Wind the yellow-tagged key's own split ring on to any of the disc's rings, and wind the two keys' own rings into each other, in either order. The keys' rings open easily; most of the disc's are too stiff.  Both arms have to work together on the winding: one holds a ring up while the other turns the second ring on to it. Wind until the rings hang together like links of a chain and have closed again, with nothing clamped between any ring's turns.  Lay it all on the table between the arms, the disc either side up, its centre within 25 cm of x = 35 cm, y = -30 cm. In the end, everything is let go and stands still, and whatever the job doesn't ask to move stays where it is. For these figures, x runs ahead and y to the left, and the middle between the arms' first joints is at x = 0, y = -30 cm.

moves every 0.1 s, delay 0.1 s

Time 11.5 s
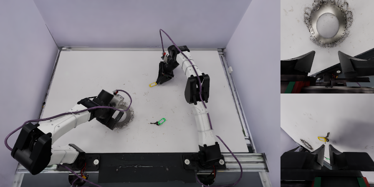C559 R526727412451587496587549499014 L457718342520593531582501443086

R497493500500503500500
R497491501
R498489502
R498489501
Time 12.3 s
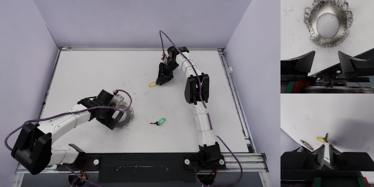C559 R526727411451587495587549496014 L457718342520593531582501443086

R500492501
R501497500
R501502499
R501504499
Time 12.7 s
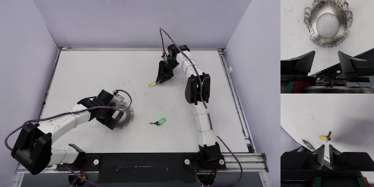C559 R525724412451587497587549497014 L457718342520593531582501443086

R501504499
R500503500
R500503500
hold
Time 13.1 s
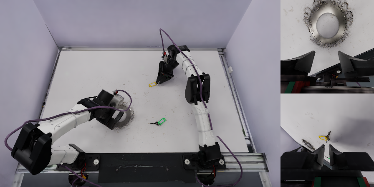C559 R525725411451587497587549497014 L457718342520593531582501443086

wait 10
R499501500
R498500500
R497500500
R497500500
R496502498
R496505497
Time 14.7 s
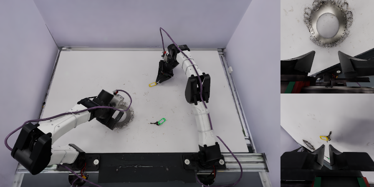C559 R525723412451587499587549498014 L457718342520593531582501443086

R497507496
R497508497
R498509497
R498511497
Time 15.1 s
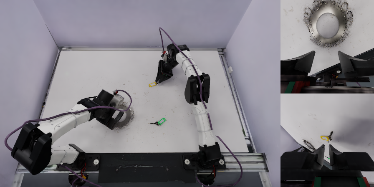C559 R524723412451587499587549498013 L457718342520593531582501443086

R497512497
R497513497
R497513496
R498514495
R499515495497500499500
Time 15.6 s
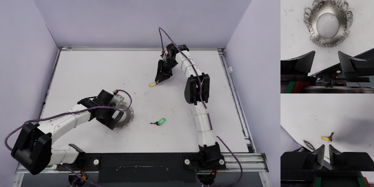C559 R523723413450587500587550498013 L457718342520593531582501443086

R499516494497500499500
R499515495497500499500
R499511496
R498507497
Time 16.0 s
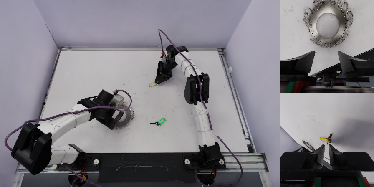C559 R523726412451587499587549497013 L457718342520593531582501443086

R499507497
R499507496
R499507496
R500507496
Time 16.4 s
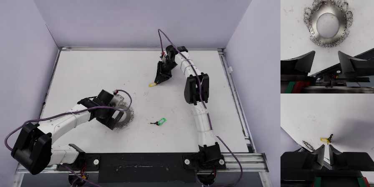C559 R523726412451587498587549497013 L457718342520593531582501443086

R500503498
R500502499
hold
hold
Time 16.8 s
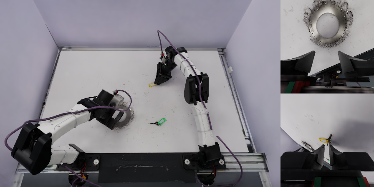C559 R523727412451587497587549497013 L457718342520593531582501443086

R500501500500500503500
R500502500500500506500
R500502500500500509500
R500495503501500512500
R501495504502500509500
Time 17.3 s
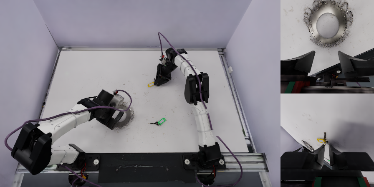C559 R522729410447585496585552495013 L457718342520593531582501443086

R502495504502499506500
R502496504503499503487
R502496504503499502487
R502496503503499502494
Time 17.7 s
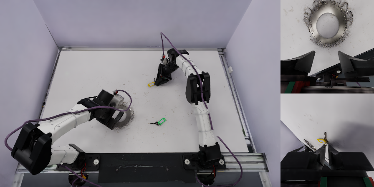C559 R522729411443582496582557494005 L457718342520593531582501443086

R502495503503499501500
R503495502
R504495503
R504496502
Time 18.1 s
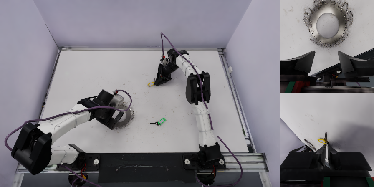C559 R522729411442581496581558496004 L457718342520593531582501443086

R504496502
R503496502
R502496501
R501495501
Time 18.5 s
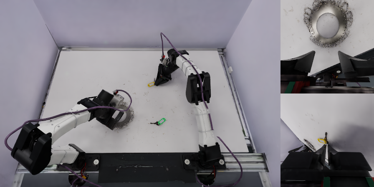C559 R522729411442581496581558497004 L457718342520593531582501443086

R501495501
R500496501
R499496500
R499496500
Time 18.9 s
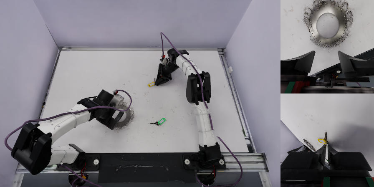C559 R522729411443582497582557497004 L457718342520593531582501443086

R499496500
R499496500
R499497500
R499497500
R499497500
R499498500
R499498500
R499498500
